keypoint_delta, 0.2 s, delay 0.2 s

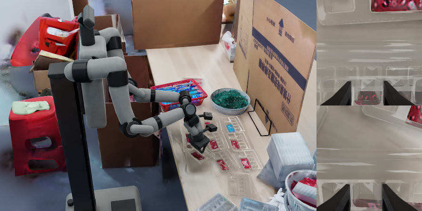R 207 1200 1366, 19 97 14, 58 0 -81, 28. L 200 1227 1529, 29 96 2, 8 0 -100, 28. Base. Camera 1283, 0 56 83, 100 0 0

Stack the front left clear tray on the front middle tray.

R500500500503500496497500504 L501515493498499504499499495 B500500500
